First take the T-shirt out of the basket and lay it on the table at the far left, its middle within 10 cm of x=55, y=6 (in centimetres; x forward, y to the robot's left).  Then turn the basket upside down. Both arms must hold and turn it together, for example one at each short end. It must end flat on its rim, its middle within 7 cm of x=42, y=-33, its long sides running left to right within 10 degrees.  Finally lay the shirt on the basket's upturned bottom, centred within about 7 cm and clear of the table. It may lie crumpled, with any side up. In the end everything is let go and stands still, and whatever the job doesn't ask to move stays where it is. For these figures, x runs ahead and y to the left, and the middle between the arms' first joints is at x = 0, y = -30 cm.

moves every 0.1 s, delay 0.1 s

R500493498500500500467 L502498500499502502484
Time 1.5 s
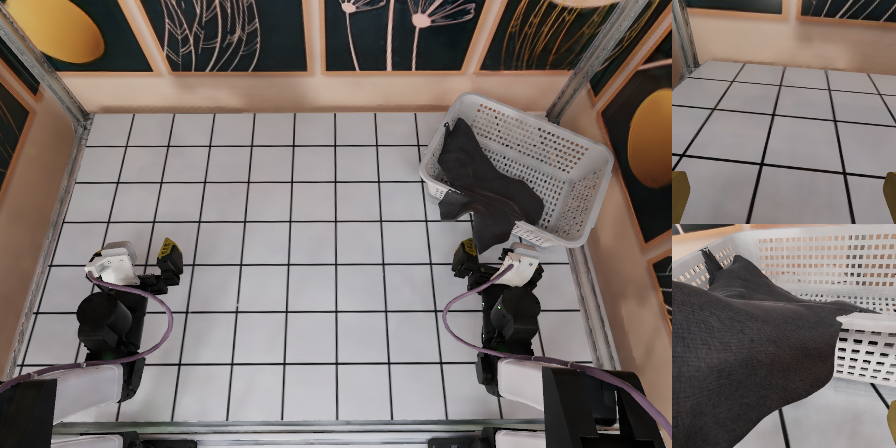C565 R579694330517524595597510480093 L411689330489518598599495512093

R500486495500500500467 L504496499497504504484
R502471491500500501482 L508492498495508508491
R504459489499500501500 L512484498494512511500
R504470491 L511486501495511510500
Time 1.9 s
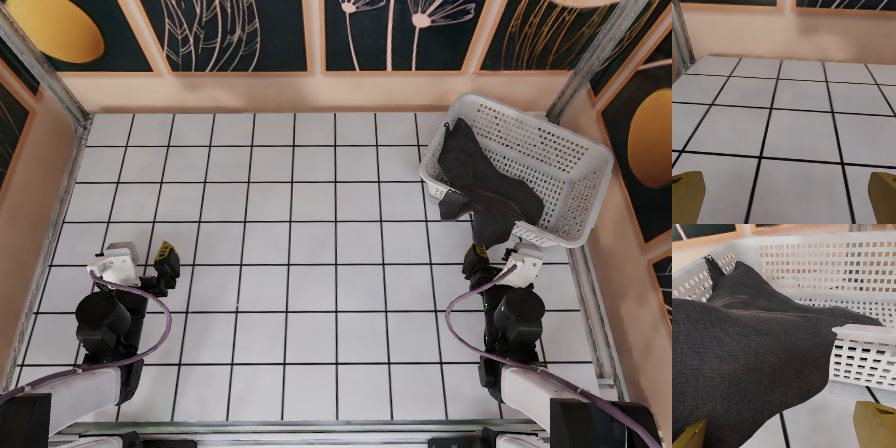C565 R579690329517524595597510480061 L411689329491521597600498510078

R513478497491501504500 L512487502492513512500
R520486500484501506500 L515490500489516514500
R530485504480502509500 L517486498487519517500
R533482506479501511500 L519483497487520518500
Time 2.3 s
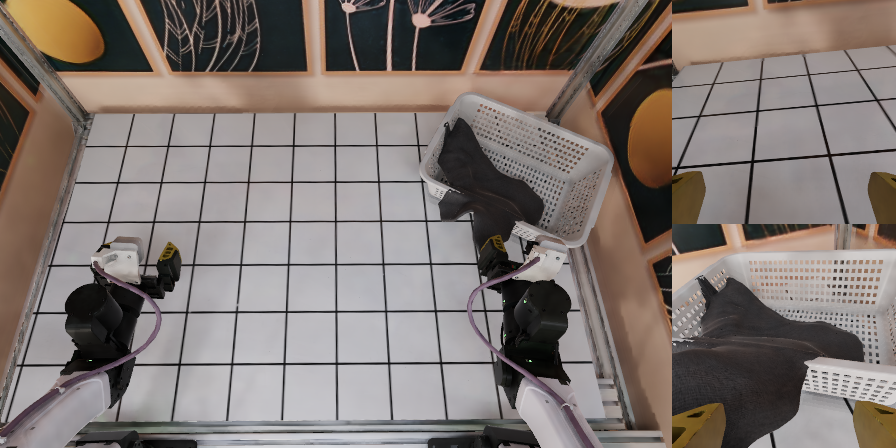C565 R585679327520529593596511476060 L416684329501527596599511496078

R533492506476500513500 L520488496485521519500
R531503504473499515500 L520494493484521519500
R529511503472499516500 L520495491484521519500
R528512502472498516500 L521492490484521518500
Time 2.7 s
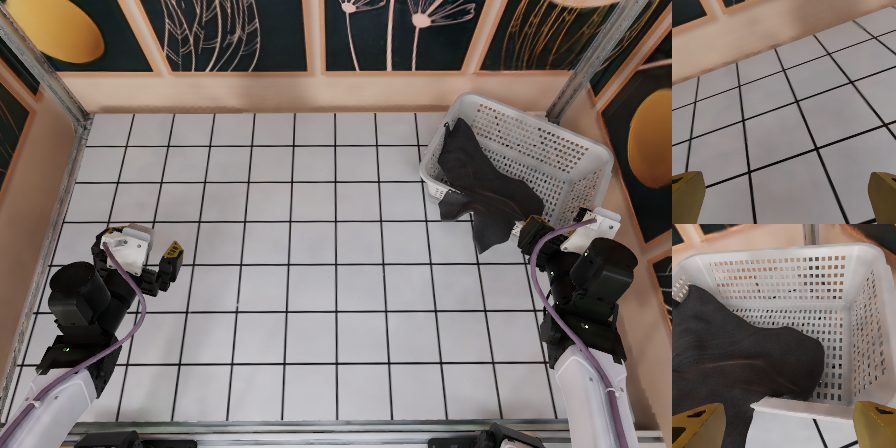C565 R599672331521549585593516467060 L420679329512539591594526476078

R529511502474498515500 L521489490485522518500
R530511502475499515500 L523487490486522518500
R529514501475499514500 L523491489486523518500
R529516501475499515500 L523496488484523518500
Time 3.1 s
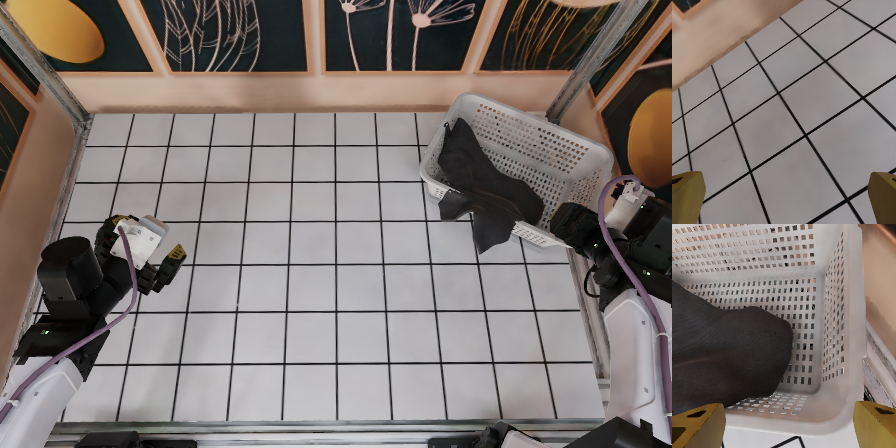C565 R610674334516568572590520461060 L424675328519551584584536459078

R527517499476499514500 L521499487483522518500
R526518497477500514500 L521498487484522518500
R517515494481499512500 L520497486484522518500
R510512492485499510500 L518497486484521518500
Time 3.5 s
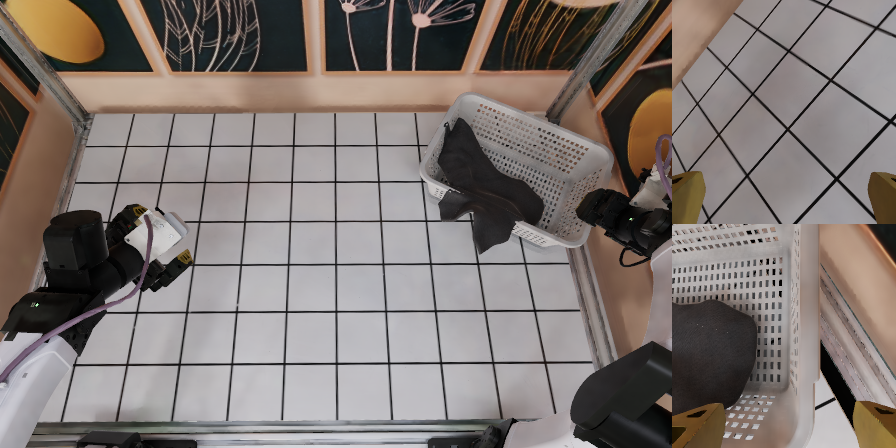C565 R623678338509583555586521454060 L431672327525565572566543439078

R500508490489498508500 L516498486484520519500
R497504491493498506500 L514499485485519520500
R497502493496498504500 L512500484484519520500
R498501495498499503500 L511500484484519520500
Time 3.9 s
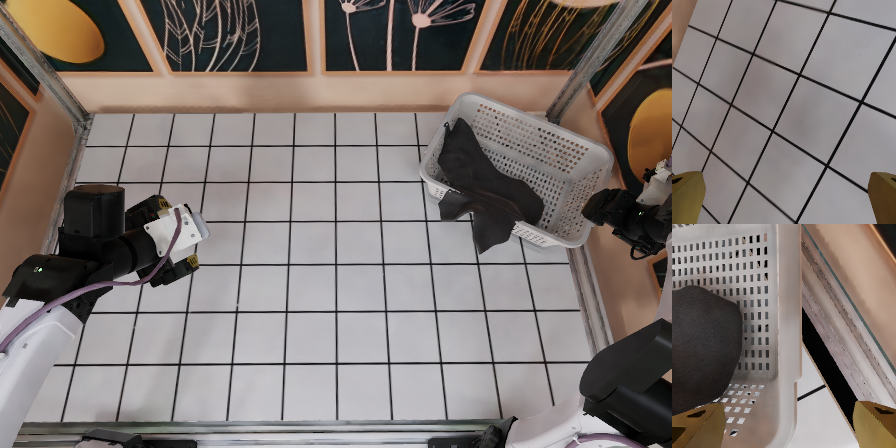C565 R626680337503590544585521451060 L438670325526579556541544420078

R499500497 L510500484484519520500
R500500498 L510500483484519520500
L509501483484518520500
L506501483485516519500
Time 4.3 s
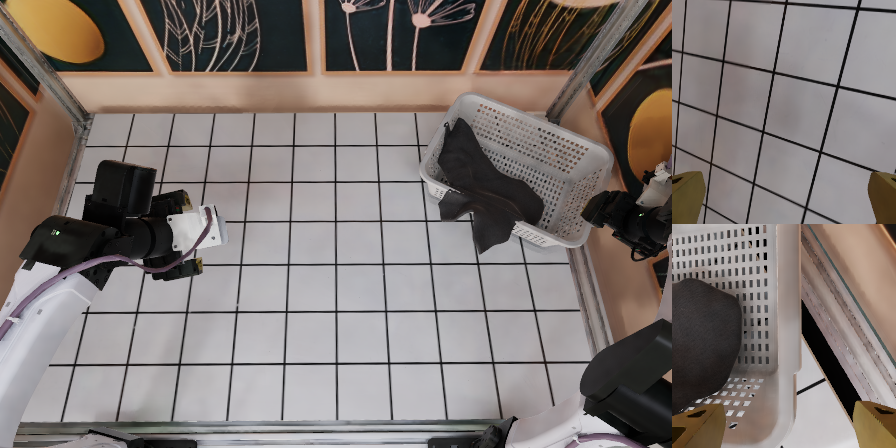C565 R626681336502590543584522451060 L443669324521588542518539410078

L502502483487513516500
L500502483488512515500
L500501484488511514500
L502500486489511513500
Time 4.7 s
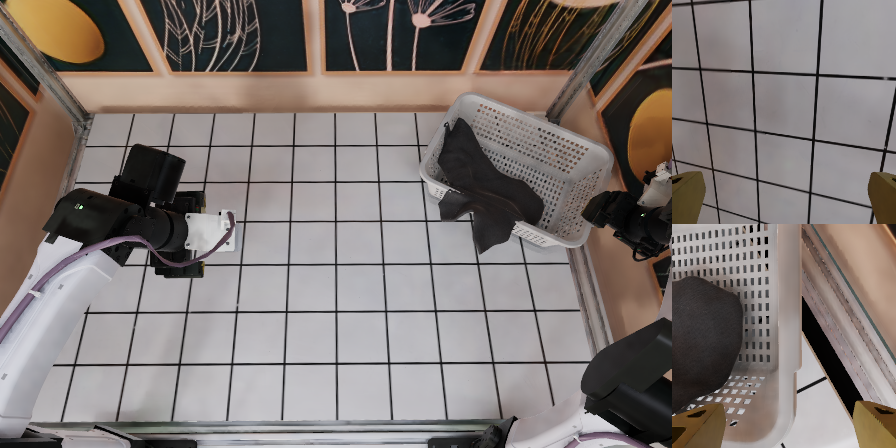C565 R625681336501590543584523451060 L446668323513594532500532405078

L500501487490509511500
L498501487491508510500
L498501487491507510500
L498500489493505508500
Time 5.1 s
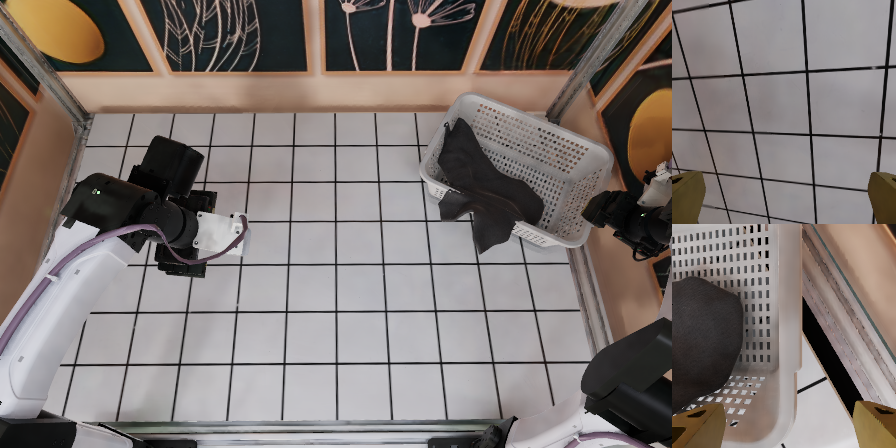C565 R625681336501590543584523452060 L448668322508596526490527404078

L497501489494504506500
L496501489494502504500
L496500490495502504500
L496500491495501503500
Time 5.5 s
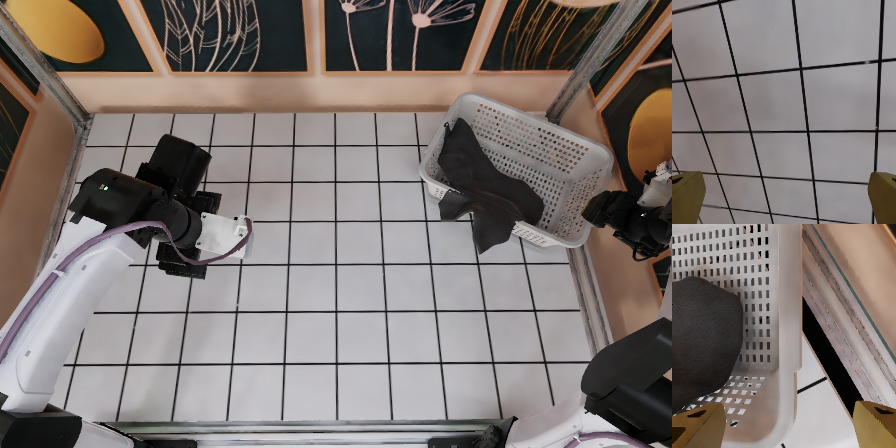C565 R625681336501590543584523452060 L449668321506597524487525404078

L496500492496501503500
L497501493496501503500
L498501495497501502500
L499501497
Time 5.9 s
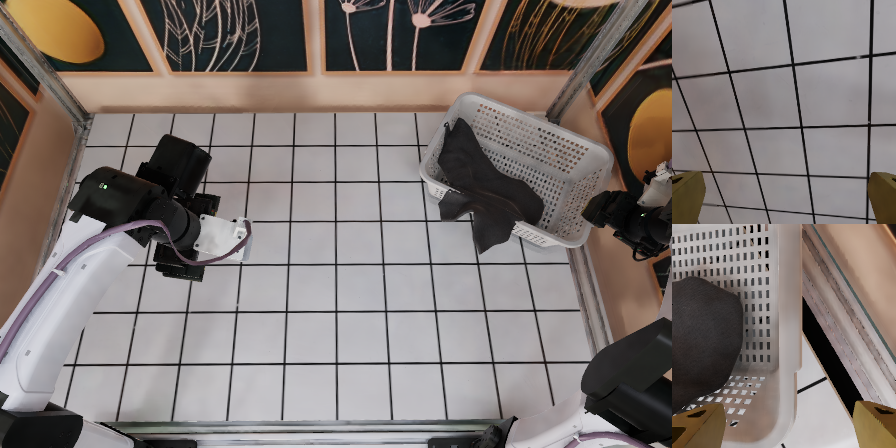C565 R625681336501590543584523452060 L448668320504598521486522403078

hold
hold
hold
hold
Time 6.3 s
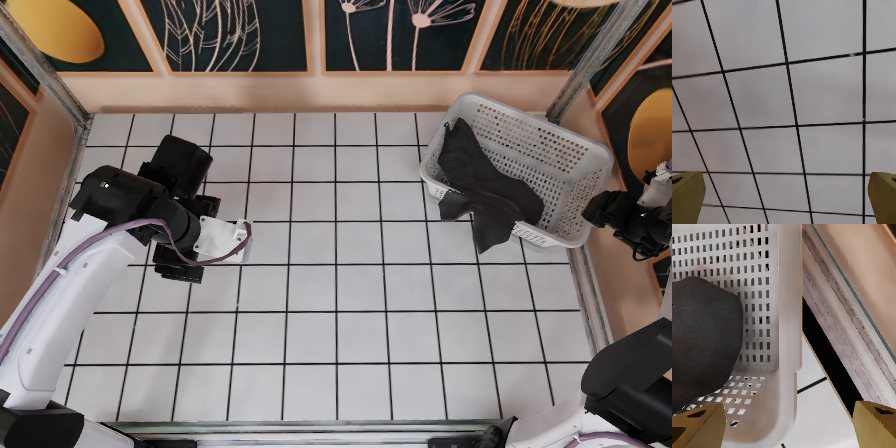C565 R625681336501590543584523451060 L448668319504598520485520403078

R501507505
R501514509
R502521514
R502523516
R501522514
R500519512
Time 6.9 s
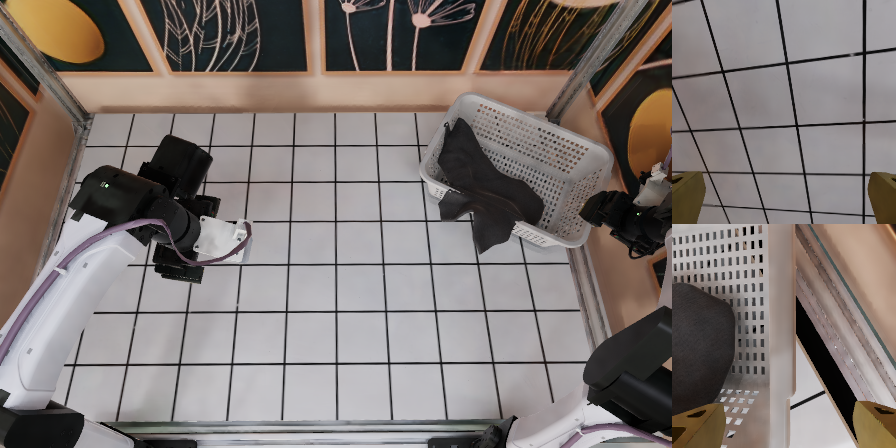C565 R627686338500590543584523451060 L448668319504598520485520403078

R498516509
R497516507499502500500
R496516506
R496517505
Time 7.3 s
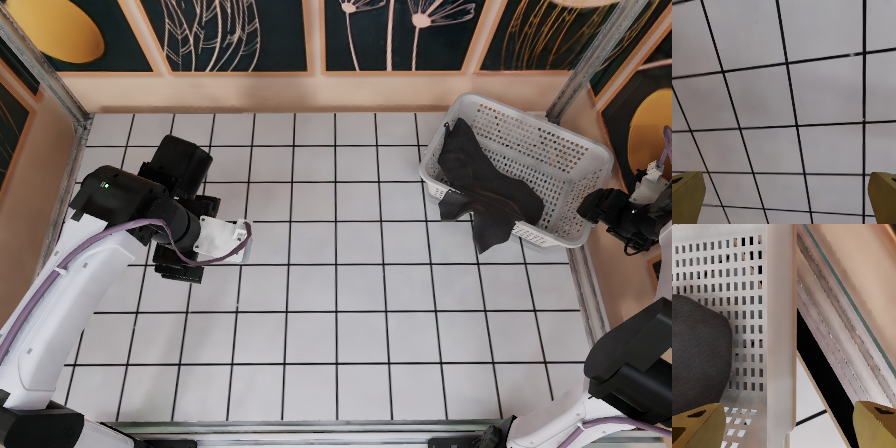C565 R628688341501590544585523452060 L448668319504598520485520403078

R497517505
R498517504
R498516503
R497514502
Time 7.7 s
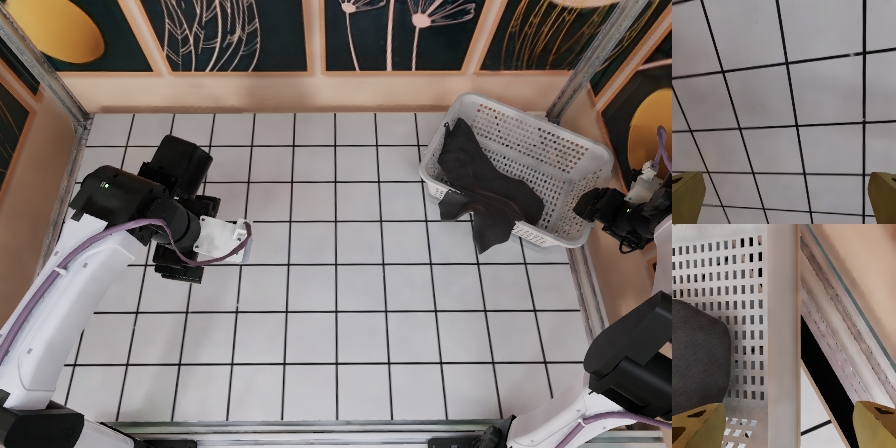C565 R628691343501590544584523452060 L448668319504598520485520403078

R496511501
R496511499
R496511499
R496511498
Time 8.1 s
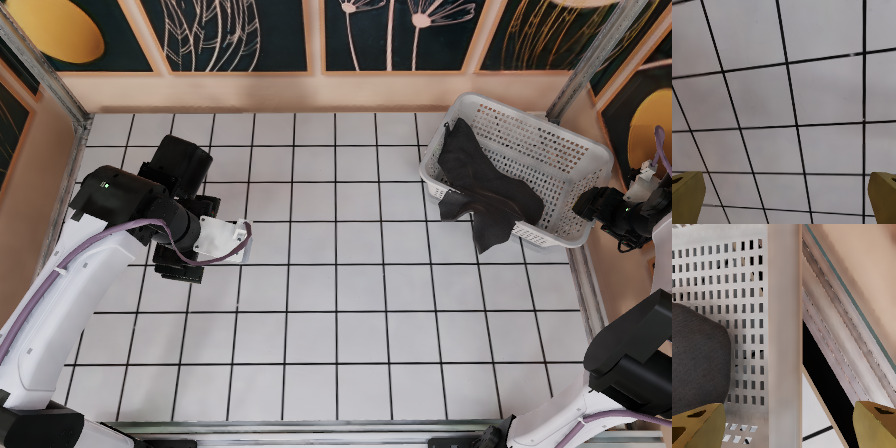C565 R628691344501589545585523452060 L448668319504598520485520403078

R496511498
R496510498
R499505499
R501502499
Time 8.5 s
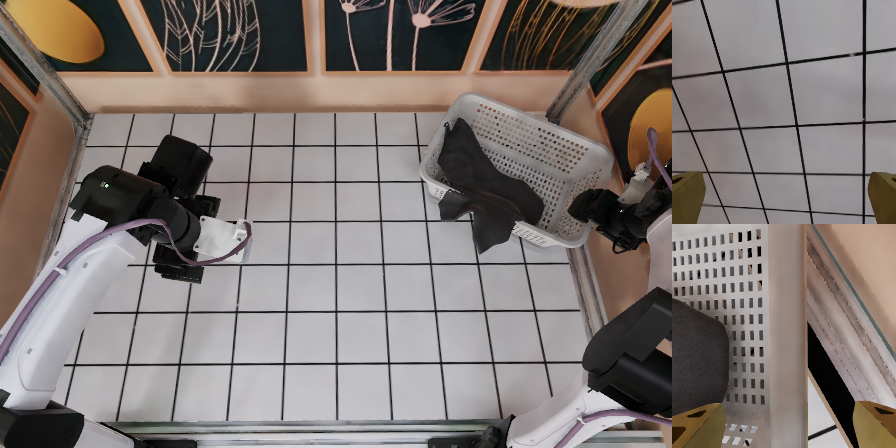C565 R627694344501590543584523451060 L448668319504598520485520403078

hold
hold
hold
R500501499500500500460
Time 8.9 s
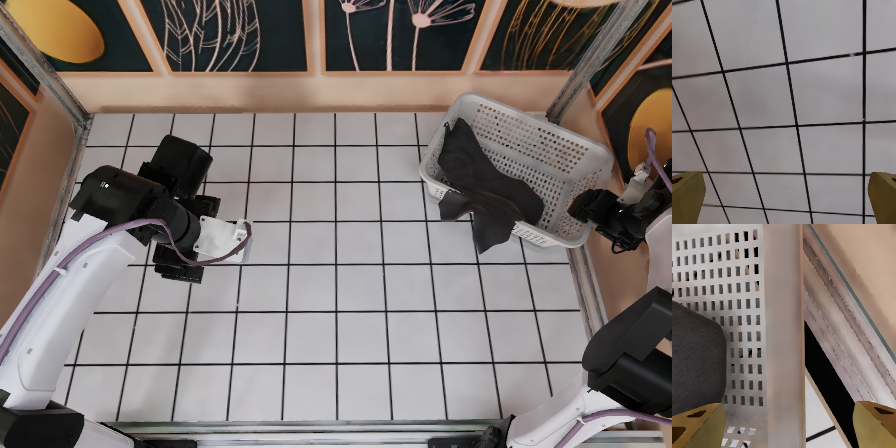C565 R627694344502590543584522450060 L448668319504598520485520403078

R500500499500500500460
R500500499500500500460
R500499500501500500478
R501499499500501500488
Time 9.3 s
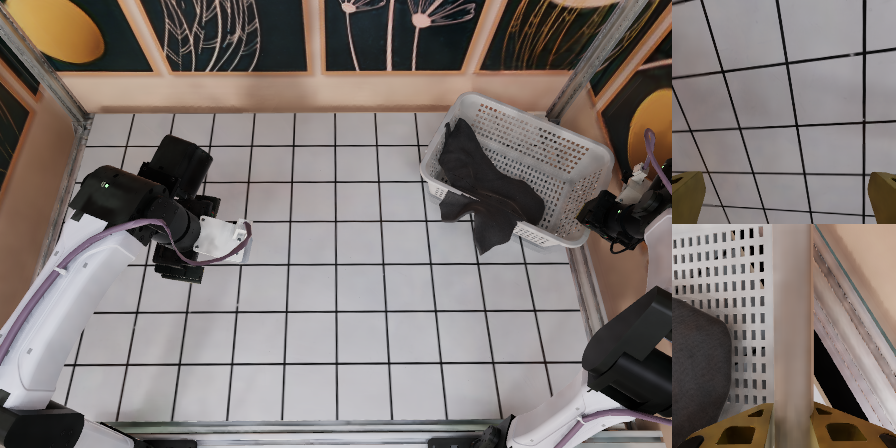C565 R627694344501590543584523451012 L448668319504598520485520403078

R500499499500500500488
R500499499500500500488
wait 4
R495498493
R490498487
R478497480499498500490
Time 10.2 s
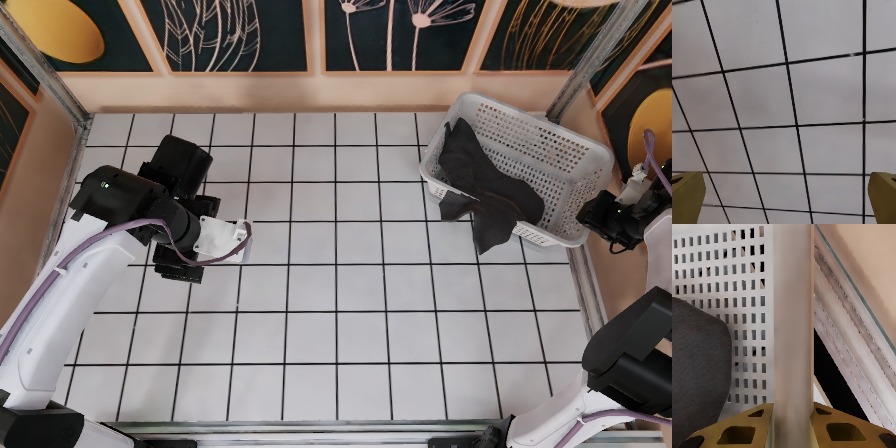C565 R626694344501590544584523451012 L448668319504598520485520403078

R467497475499496500490
R465497475498494500490
R457497479498491500490
R452497484498488499490
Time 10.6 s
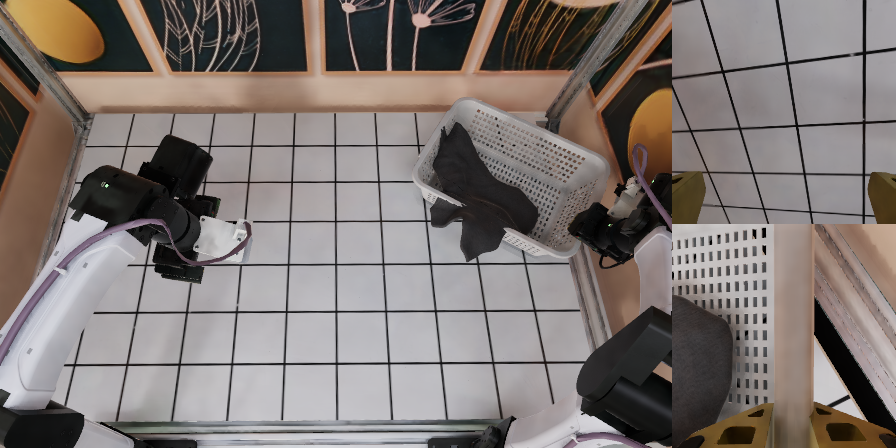C565 R620694337501589545583524449012 L448668319504598520485520403078

R447497484498487499490
R458497488498488499490
R459497488498488499490
R459497486499488499490
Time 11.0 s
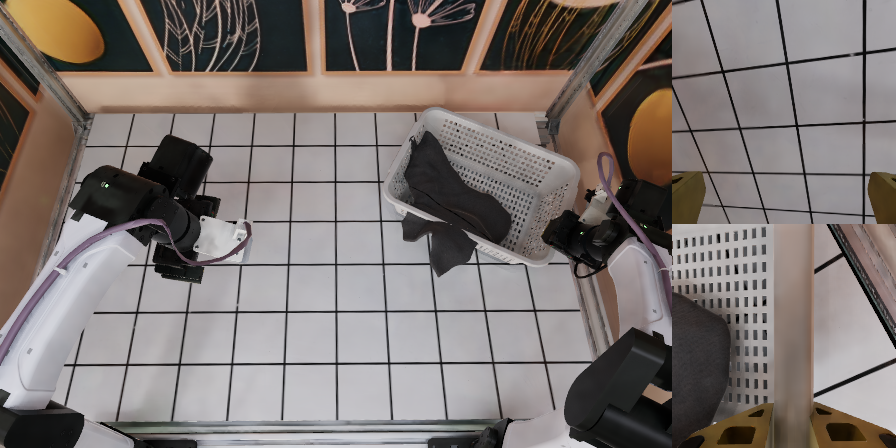C565 R607694335498590544586525455012 L448668319504598520485520403078

R452497483499488498490
R459497486499488498490
R460497487499488498490
R461497487499489498490
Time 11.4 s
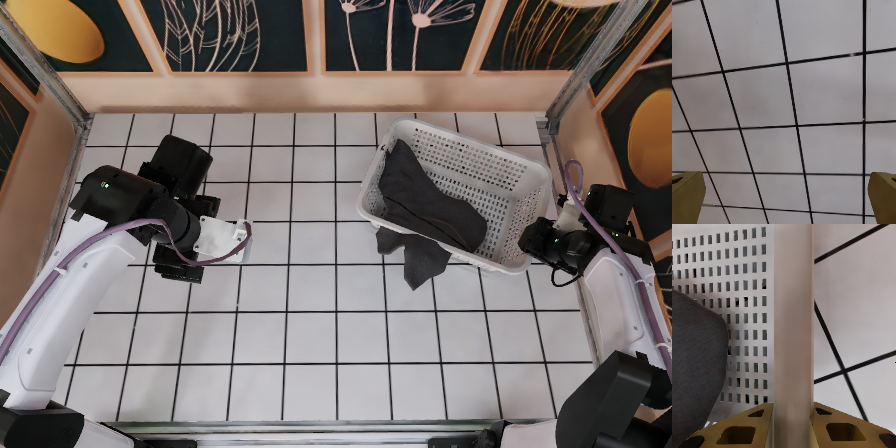C565 R595694332494590544589525462012 L448668319504598520485520403078

R455497484499488498490
R463498486499489498490
R463498486499490498490 L506501499
R462498485499490498490 L511501498499501500500
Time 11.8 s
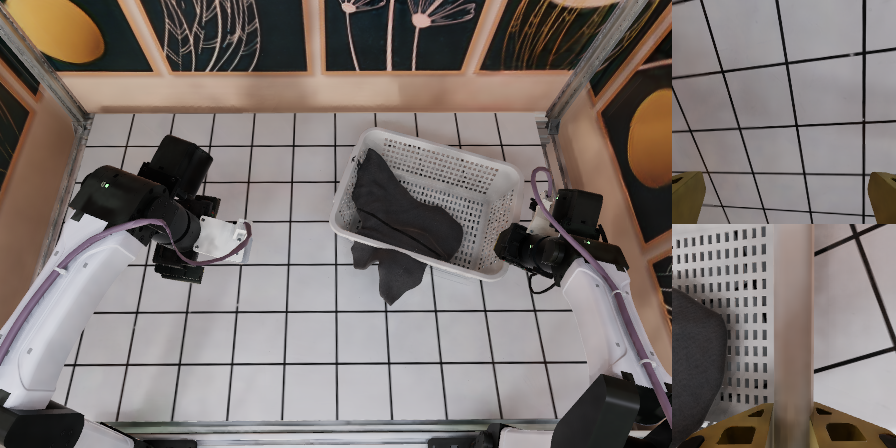C565 R584694329491590544592524469012 L448668319504598520485520403078

R455498483499489498490 L516502498
R464498486499490498490 L513502499
R465498486499490498490 L522504500499500500500
R465498485499491498490 L531505499498500499500
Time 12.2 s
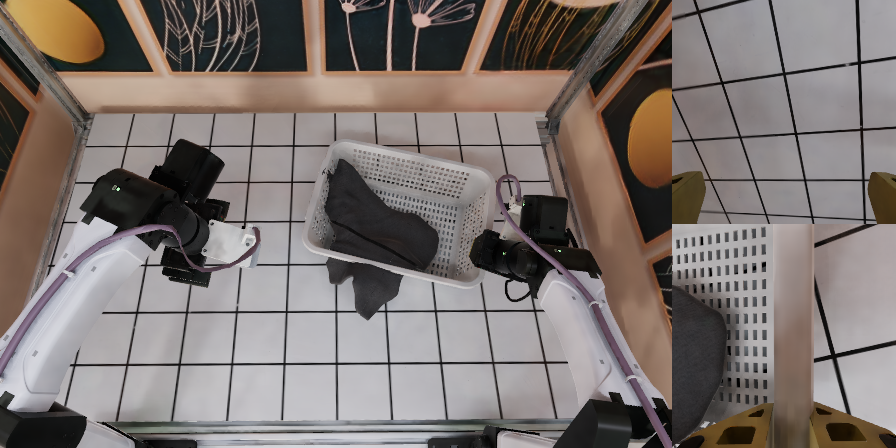C565 R571694327488590543594524476012 L451669318504598519482520404078

R458498482499490498490 L542506498498501499500
R466498484499491498490 L533503500
R467499484499491498490 L533502499499499499500
R467499485499492498490 L535502498498499499500
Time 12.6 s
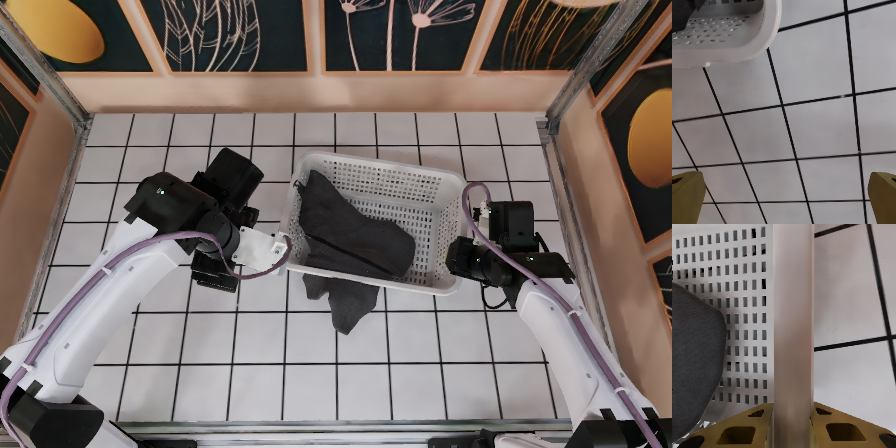C565 R560694324485590542595524483012 L461671316504598517478518404078

R461499483499491498490 L541503497497500499500
R467499484499491498490 L535504495497500500500
R471499485499492498490 L531505493496500500500
R475499486499493498490 L526504494496499500500
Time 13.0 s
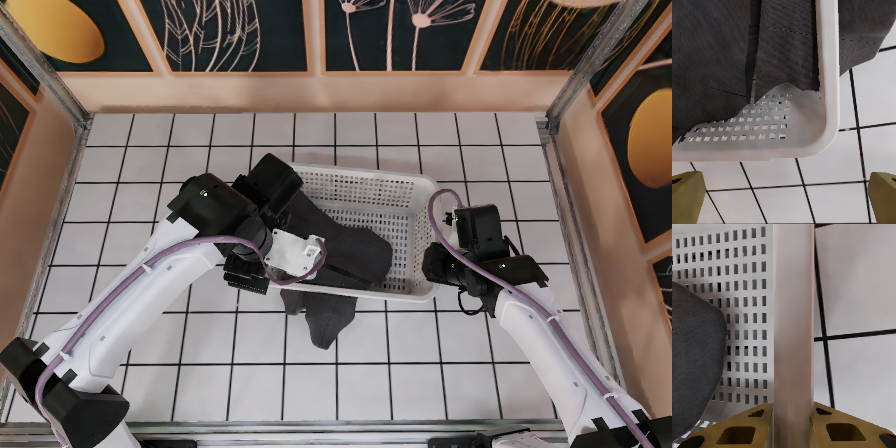C565 R548694322482590540596524490012 L474673316506598517476518405078

R475500486499493498490 L526503495496499500500
R478500486500493498490 L525504494496499500500
R482500488500494497490 L520504493496499500500
R487499490500495497490 L515503494496499500500
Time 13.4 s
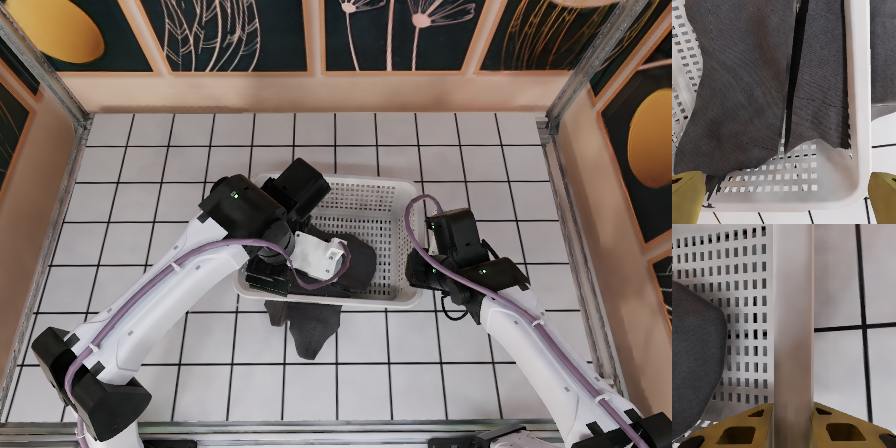C565 R540694320480590540597525494012 L482674315506599516475517405078

R490500491500495497490 L512502494496499500500
R492500492500495497490 L511502495496499500500
R492500492500495497490 L511503494496500500500
R491500492500495497490 L512503494496500500500
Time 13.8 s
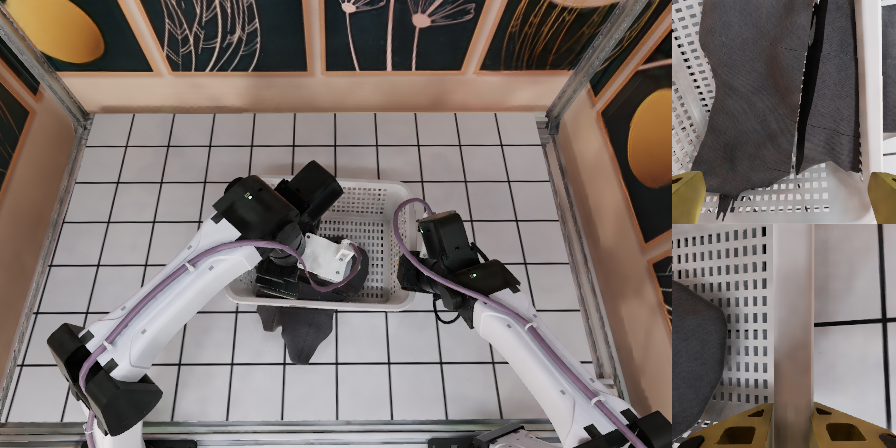C565 R537694318479590539597525495012 L486674314506599515474516405078

R491500492500494497490 L512503494496500500500
R493500493500494497490 L512503495496500500500
R496500494500495497490 L508503495496499500500
R498500495500495497490 L505503495497499500500
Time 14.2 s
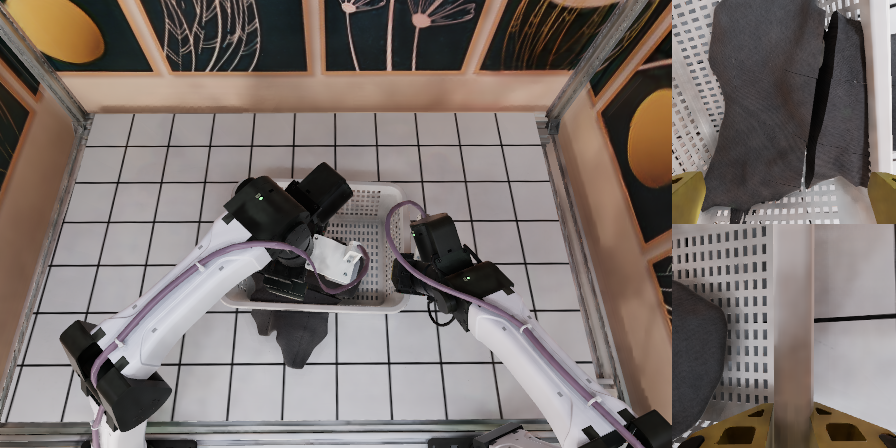C565 R534694317479590539597525496012 L488674314506599515474516405078

R498500495500495497490 L503502495497499500500
R498500495500495497490 L503502495497499500500
R499500496500495497490 L503502495497499500500
R499500496500496497490 L503502495497499500500
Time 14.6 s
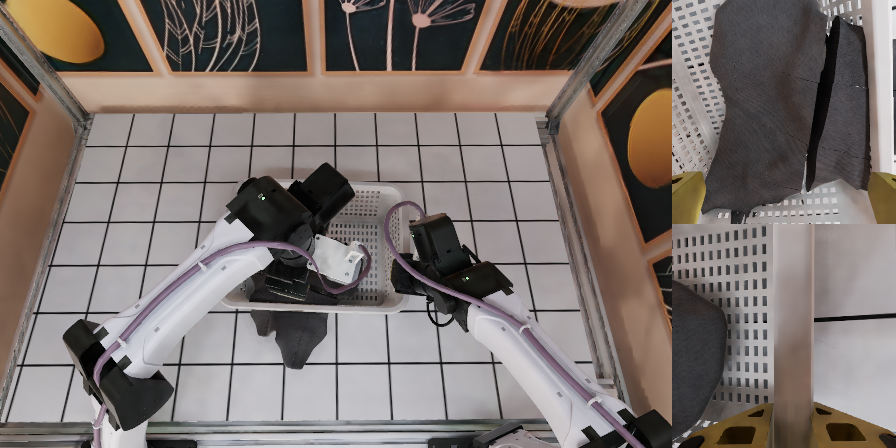C565 R534694317479590539597525496012 L489674314506599514474515405078

R500500496500496497490 L503502495497500500500
R501500496500496497490 L503501497
R502500497500497497490 L502501498
R502500498500497498490
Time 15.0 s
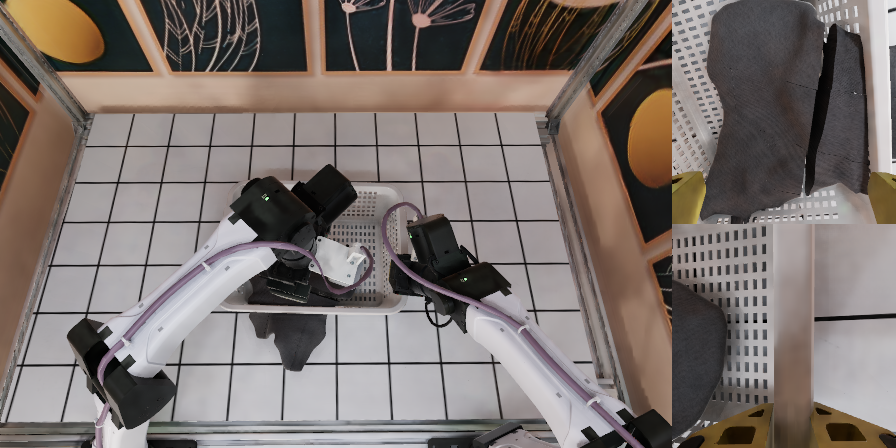C565 R533694317478589539597525498012 L489675313506599512474513404078

R502500498500497498490
R502500498500498498490
R502500498
R502500498
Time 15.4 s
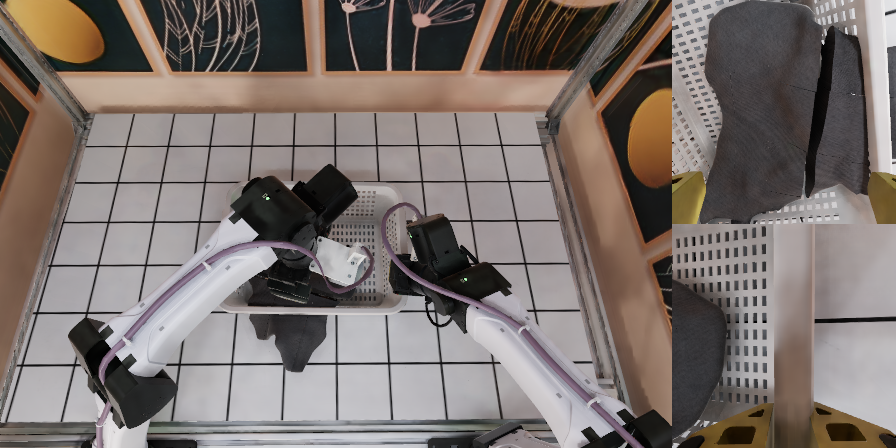C565 R533694317478589539597524499012 L490675313506599511474513404078

R502501498
R502501498
R502501498
R502501498
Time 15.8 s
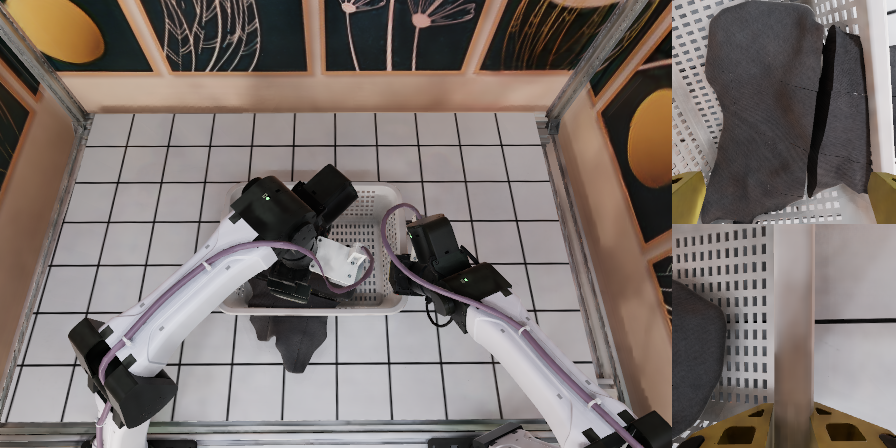C565 R533694317478589540597524500012 L490675313506599511474513404078

R502501498
R502501498
R502501498
R502501498
R502501498
R501501499
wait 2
